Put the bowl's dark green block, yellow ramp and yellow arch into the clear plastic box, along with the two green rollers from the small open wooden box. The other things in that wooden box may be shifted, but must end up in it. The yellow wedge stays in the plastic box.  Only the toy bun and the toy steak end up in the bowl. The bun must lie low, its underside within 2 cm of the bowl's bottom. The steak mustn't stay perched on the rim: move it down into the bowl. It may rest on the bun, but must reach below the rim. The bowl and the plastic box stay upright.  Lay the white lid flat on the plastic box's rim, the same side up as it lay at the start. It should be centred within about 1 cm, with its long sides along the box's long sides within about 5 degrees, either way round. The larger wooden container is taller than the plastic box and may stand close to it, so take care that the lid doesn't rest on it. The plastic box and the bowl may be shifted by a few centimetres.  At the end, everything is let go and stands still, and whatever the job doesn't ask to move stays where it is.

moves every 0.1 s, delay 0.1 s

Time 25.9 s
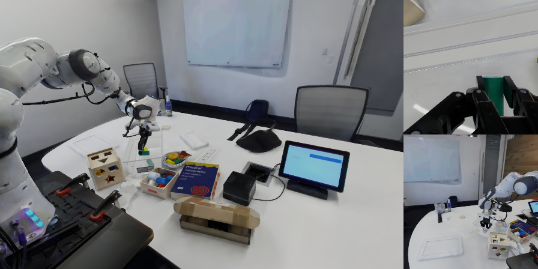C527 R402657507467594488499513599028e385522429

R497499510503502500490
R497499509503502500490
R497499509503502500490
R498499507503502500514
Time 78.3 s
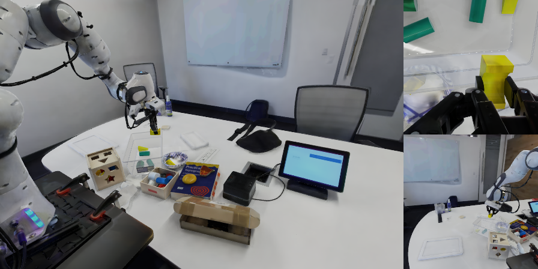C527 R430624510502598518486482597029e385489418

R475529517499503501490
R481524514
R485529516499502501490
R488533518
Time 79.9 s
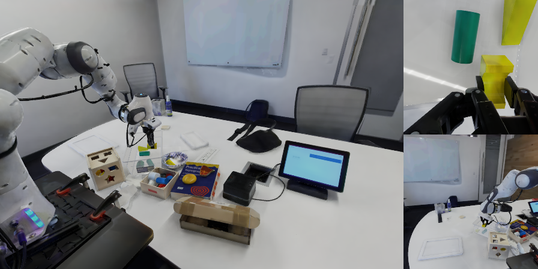C527 R419654520498598518487482597029e385515428

R500509506
R500509506
R499506506
R499503506
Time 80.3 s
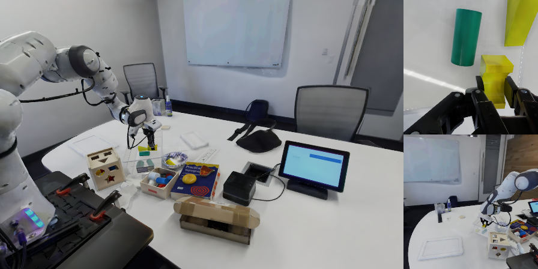C527 R419656520498598518487482597029e386517428

R499501505
R499499505
R499498504
R499498504
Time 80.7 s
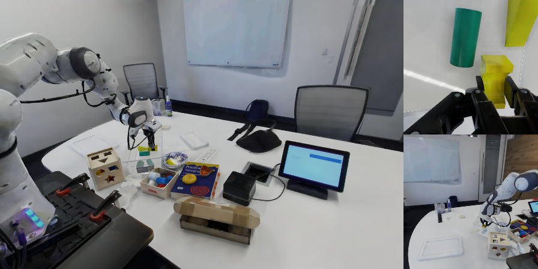C527 R419658521498598519487481597029e386519428

R499499503500502501514
R499500501500501501512
R500501500499500501512
R500501499499500501505
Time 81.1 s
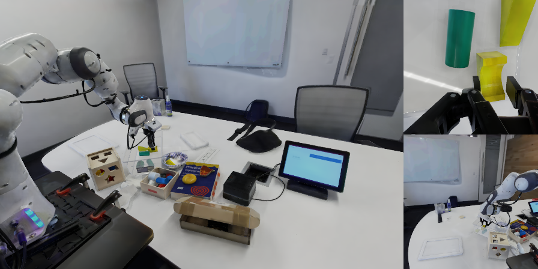C527 R419657522498598519489481597036e386519428

hold
hold
hold
hold
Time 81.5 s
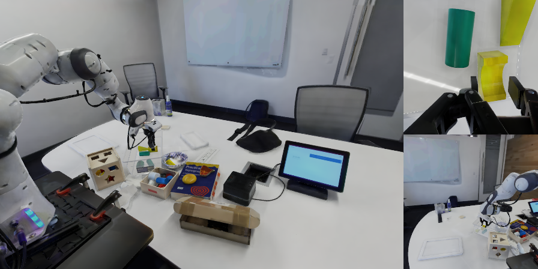C527 R419657522498598519489481598041e386519428

hold
hold
hold
R499491492
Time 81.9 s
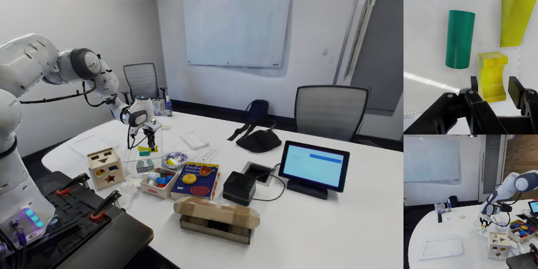C527 R419657522497598519489481598041e386519428

R498483486
R499470481
R500457478
R503448475500500500500
R506444472499501500500
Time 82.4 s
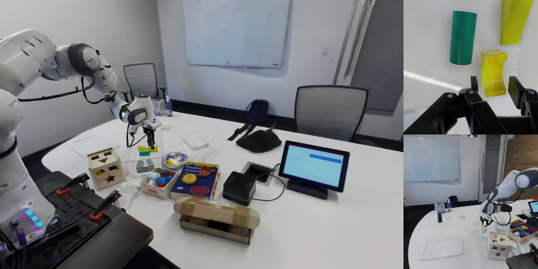C527 R419653520497598519490481598041e386514427

R513442463497505502500
R520441455494509504500
R527449452492512506500
R531456454492514506500
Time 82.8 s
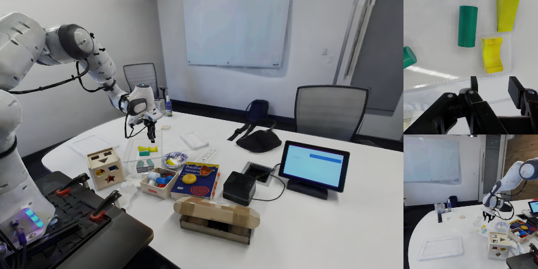C527 R424639515496599517496483598041e387501423

R532464458492514506500
R521475467494511504500
R522484470494511504500
R525489470494512504500
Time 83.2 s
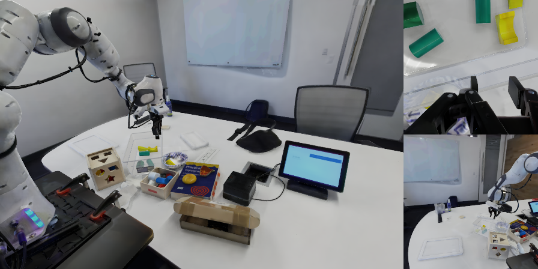C527 R434630506492599510508490599041e391494419

R532492468493513504500
R526492476495510503500
R527496478495510504500
R528502479495511504500
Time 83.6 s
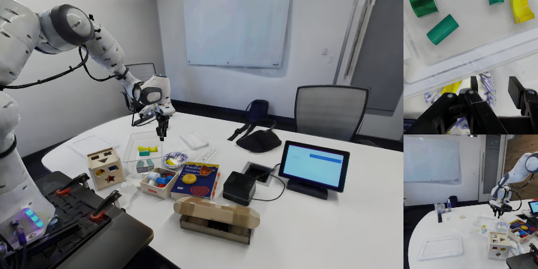C527 R443629497490599505519497598041e394493418

R532508477494512504500
R526508483496510502500
R523520485495510502500
R519529486494511502500
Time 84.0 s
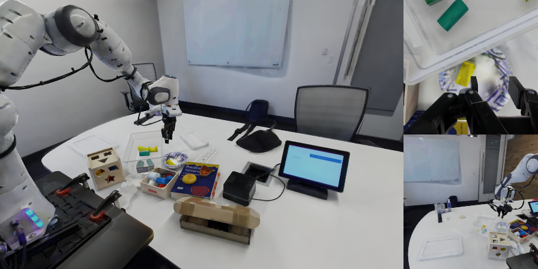C527 R451630490486599501528503596041e399495417

R517534487494512502500
R515530491495510501500
R509527493496509501500
R504523496497508501500
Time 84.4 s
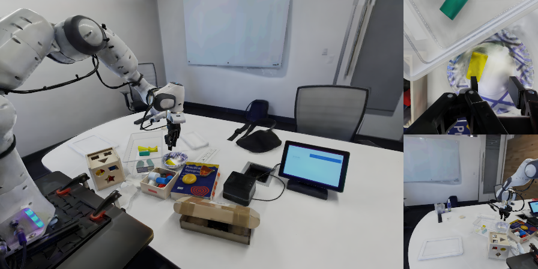C527 R456639485484599496537510592041e402501418

R500519497498507501500
R500516498498506501500
R500513498498505501500
R501511499499505501500
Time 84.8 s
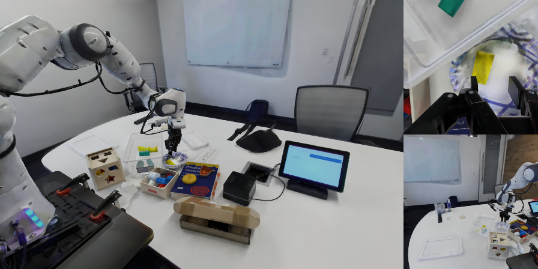C527 R455645483482598494541513590041e403505420

R501509499499505501500
R501509499499504500500
R501509498499504500500
R501508499500504500500
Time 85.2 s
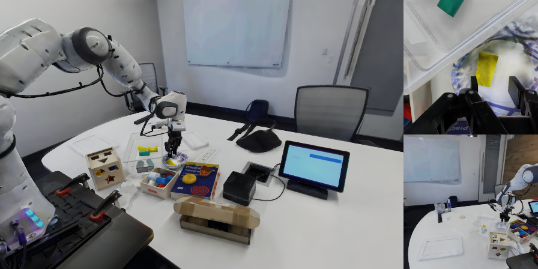C527 R455648482481598493544515589041e404508420

R501505500500503500500
R502502501
R503500502
R503499502
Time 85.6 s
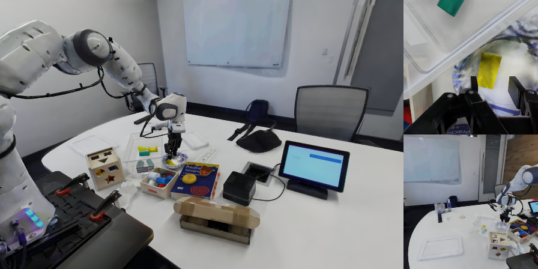C527 R455650481481598492545516588041e404509421

R503499502
R502500501
hold
hold
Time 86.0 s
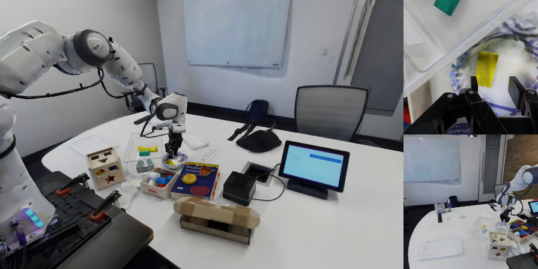C527 R455650482481598493547515587041e404509420

hold
hold
hold
hold
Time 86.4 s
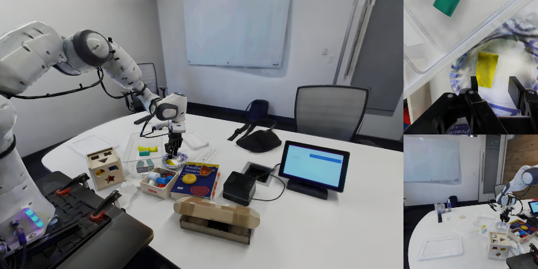C527 R455650482481598493547515587041e403510421

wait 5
R498508500498496498500
R497515500495493496500
R497515500495492496500
R499518500496494496500
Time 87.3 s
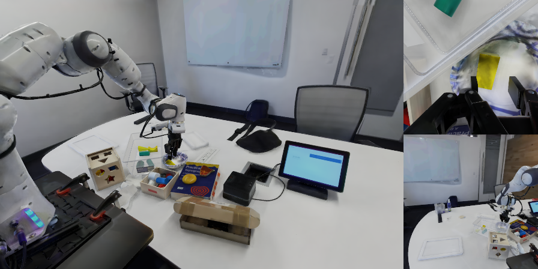C527 R454652482482598491545516588041e403511422

R501518499497496497500
R504516498498497497500
R506512498498498497500
R505510498499498497500
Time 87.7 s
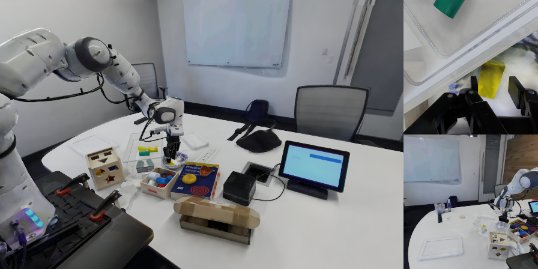C527 R452657482483598488542518589041e401515423

R505509499
R504509499
R504510499
R504510500
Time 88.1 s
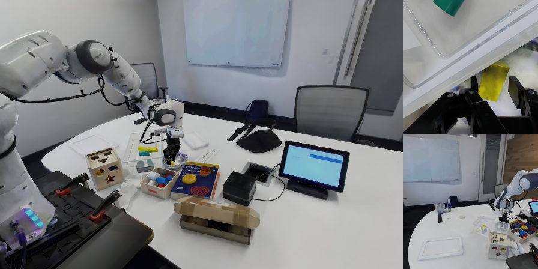C527 R452659481483598487542519589041e401517423

R504508501
R504506502
R504503503
R504502503
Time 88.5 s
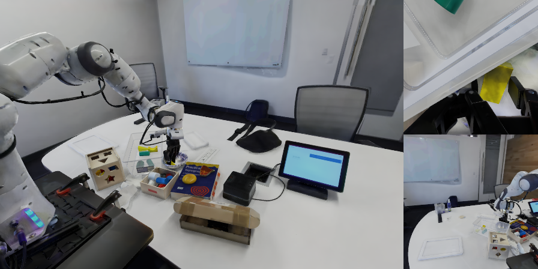C527 R452661480484598487542519589041e401518424

R503502502
R501501501
R499501501500501500460
R499501500500501500460
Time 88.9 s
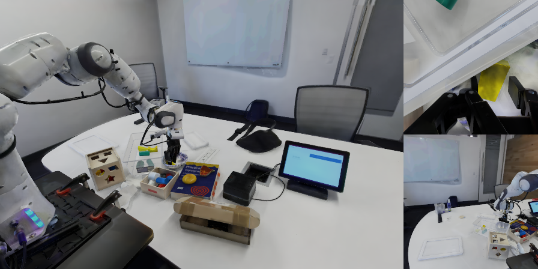C527 R453661481486598487540518590040e401518424

R500500500500501500462
R500500499500501501471
R500500499500501501471
R500500499500501501471
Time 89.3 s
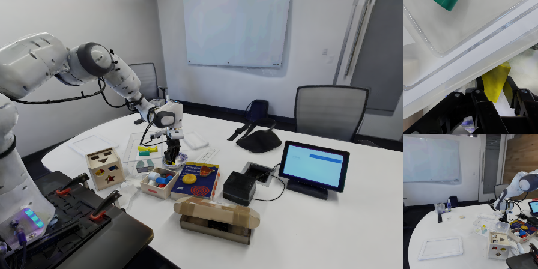C527 R453661481486598487541518590029e401518424

hold
hold
hold
hold
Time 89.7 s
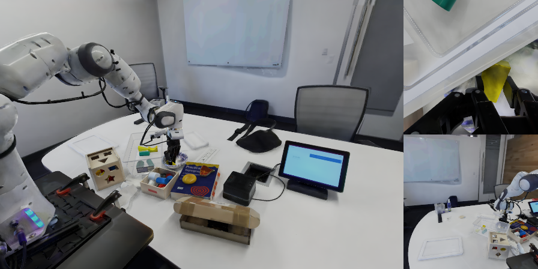C527 R453661481486598487542518589029e402518423

hold
R498494497
R497488495
R498475494
R498463493
R500443497501493500490
R501428499501487500490
R497418503501481500490
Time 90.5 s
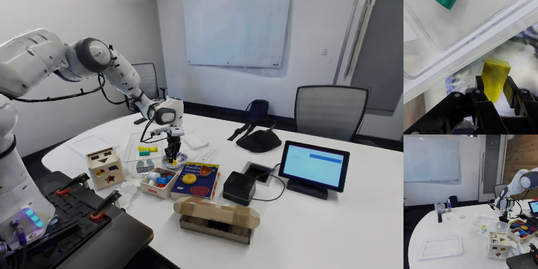C527 R455657482487598488541516590029e402515423

R492414505501477501490
R477421511501475501490
R464430515500474500490
R452453513500475500490
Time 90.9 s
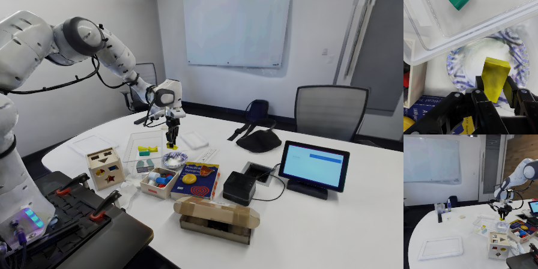C527 R456635487490599489523513596029e400501420

R445474509499477500490
R445489504499479500490
R447501500499480500490
R451507500500481500490
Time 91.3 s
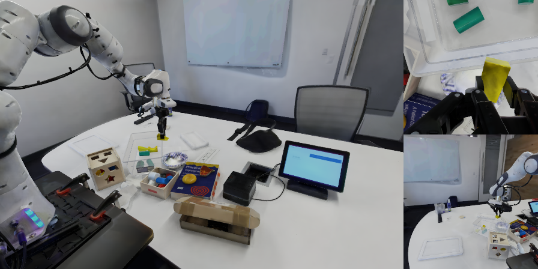C527 R441625495493599487499513599029e391494419

R454510500501481500490
R456515499501481500490
R459519499501481499490
R461523499501481499490
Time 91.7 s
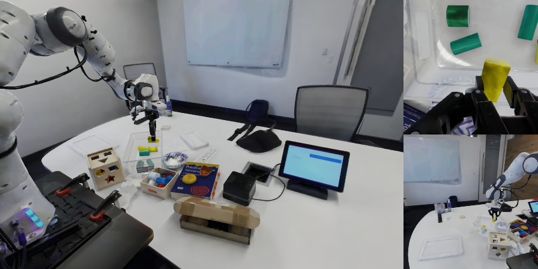C527 R427630497495599486482513597029e386494420

R466530500501481499490
R470537500501481499490
R475541500501481498490
R481542499501483498490
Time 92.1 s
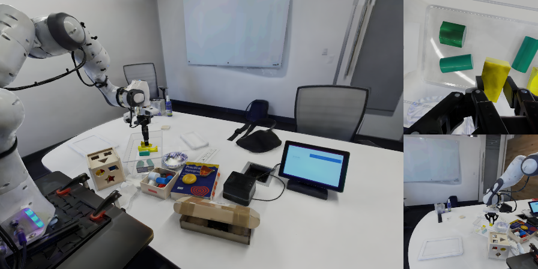C527 R416639497498599486465512593029e383497422

R486538499500486498490
R490532500500489499490
R494526503500491499490
R497517505501493499490
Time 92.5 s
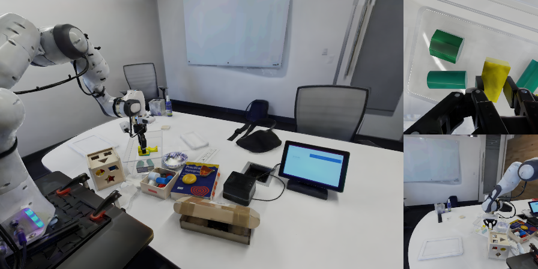C527 R411650496500599486455513588029e381503425

R499514504501495499490
R499512503501496499490
R499511502501497499490
R499511501501497499490
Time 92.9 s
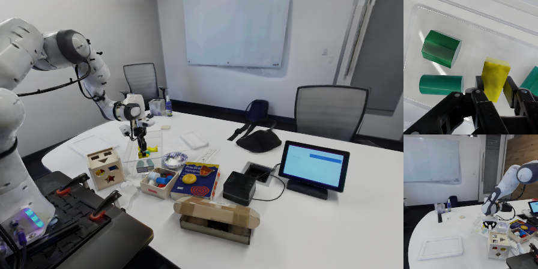C527 R410654496500599486453513587029e381507426

R499511501501497499490
R499511501
R499511501
R499508502
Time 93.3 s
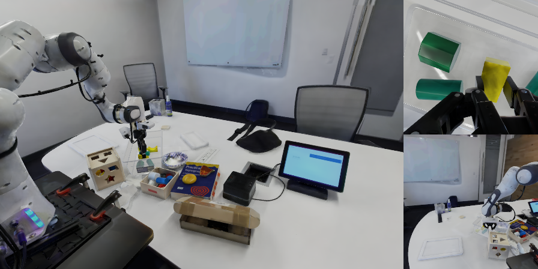C527 R410657496501599486452513587029e381508427

R500505502
R500502503
R500501503
R500501503
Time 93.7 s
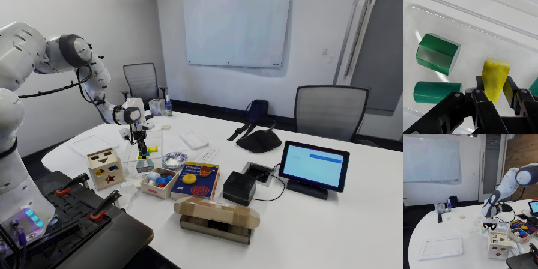C527 R409659495501599486452513587029e381510427

R500501502
R500501502500498499514
R500501501500499499512
R501501501500499499512
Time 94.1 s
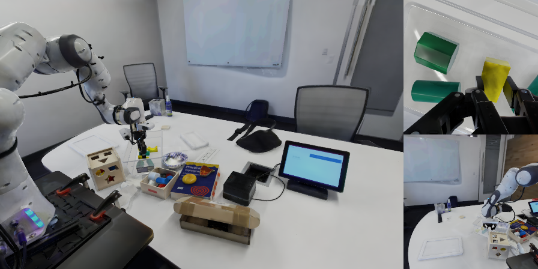C527 R409659496501599487451512586033e381510427

R502500500500500499505
R502500499
hold
hold
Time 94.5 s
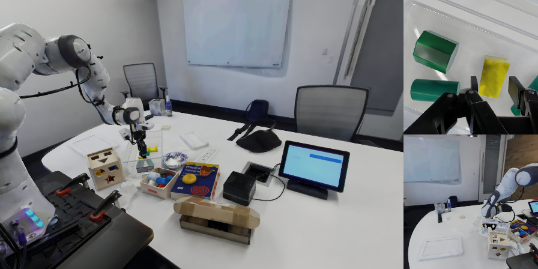C527 R409659496502599486450513586041e380510427

hold
hold
hold
R500491493
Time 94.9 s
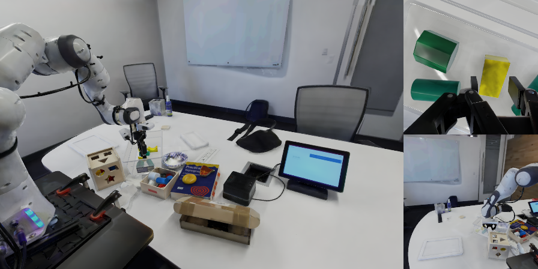C527 R410659496502599487451513586041e380510427

R502483486
R507471482500503500500
R510459479501507500500
R515451476501510500500
R517449472501512500500
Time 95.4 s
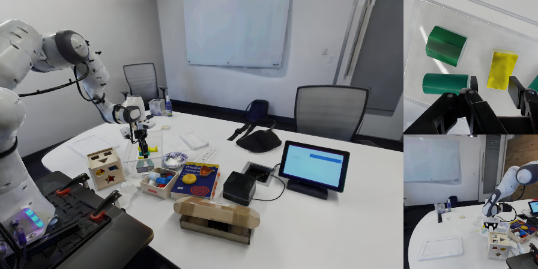C527 R413655494503599488453512588041e380506426

R523449464502516500500
R527450457502519500500
R529457455502519500500
R529462456502518501500
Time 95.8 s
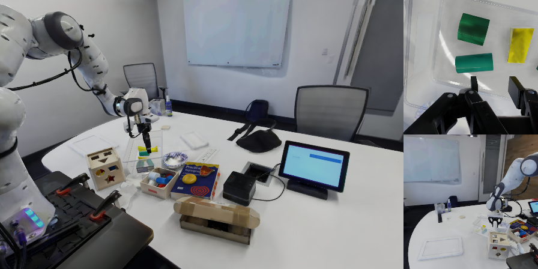C527 R423643488503599490466511593041e381495422

R527468458502518501500
R516476468502514501500
R516480469502513501540
R518482469502514501540
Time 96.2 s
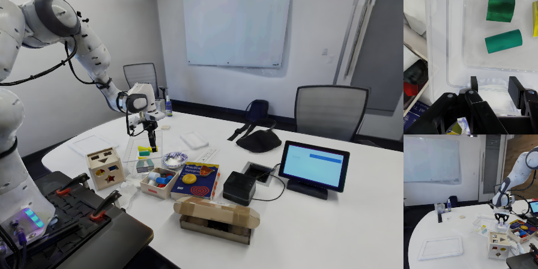C527 R433636478503600491479509597043e385487417

R523482466502515501540
R517484472502512501533
R519485472502513502524
R521487471502514502514
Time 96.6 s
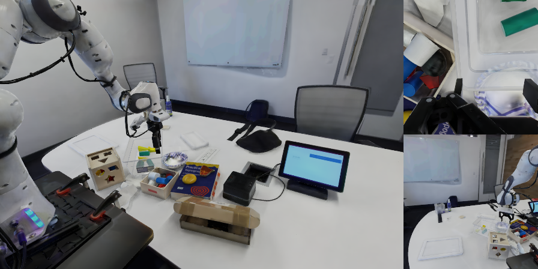C527 R441633471503600492491508599078e388484414

R526488468502515502500
R519489474502512501500
R519491473502512501500
R520493472503513501500
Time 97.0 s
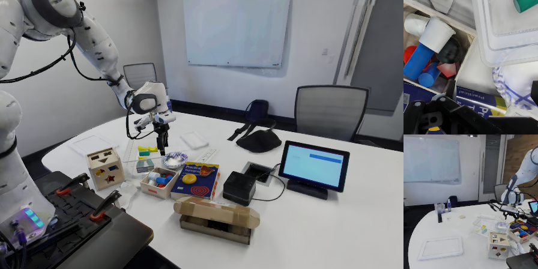C527 R450632464502600493501507600088e391483412

R524494468503515502500
R517494474502512502500
R519496473502511502500
R520498474503512502500
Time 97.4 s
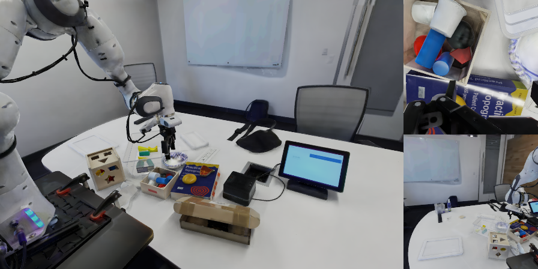C527 R459632456502600495514505599088e396482410

R524500471503513502500
R518500477502510502500
R520505477502510501500
R521509477503511501500
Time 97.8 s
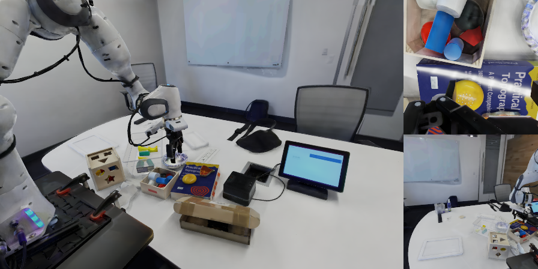C527 R468633448501600496526503596088e401482408

R523513477503511501500
R519514480502509502500
R515516485502507502500
R511517492502505502500
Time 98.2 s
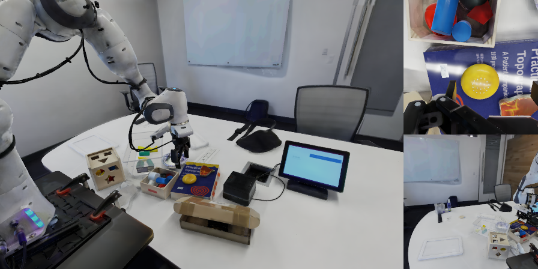C527 R474635441501600497535502594088e405484407

R509517497502504502500
R507516498502503501500
R506514499502502501500
R505512500502502501500
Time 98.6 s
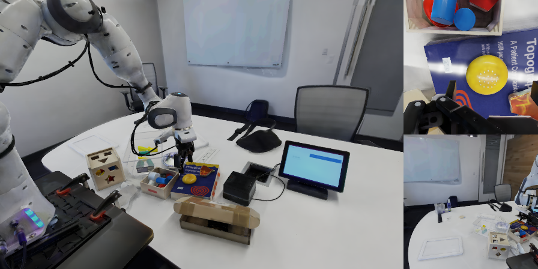C527 R478639437501600498540502592088e409487407

R504511501502502502500
R504510501502501502500
R504509501503501502500
R503509501503501502500
